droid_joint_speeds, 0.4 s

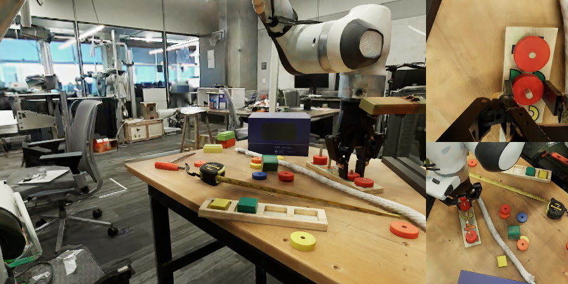R joints -1 34 -4 -94 4 127 -71, 682 -50 26, 0 0 -100, -90 44 0, 36. Camera 63 -305 233, 62 75 -21, 77 -64 -2

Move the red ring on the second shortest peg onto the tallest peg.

[0.00, -0.12, -0.01, -0.01, -0.01, -0.11, 0.00, 1.00]
